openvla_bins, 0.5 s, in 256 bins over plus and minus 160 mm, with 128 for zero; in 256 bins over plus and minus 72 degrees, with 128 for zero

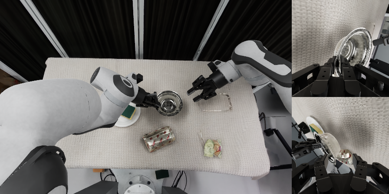R 224 -6 794, -75 55 36, 65 54 53, 51. L 49 36 800, 70 35 62, 71 -38 -59, 10. Camera 849, 3 -36 -93

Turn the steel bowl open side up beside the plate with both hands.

159 211 104 146 171 117 214 122 133 158 137 122 134 0
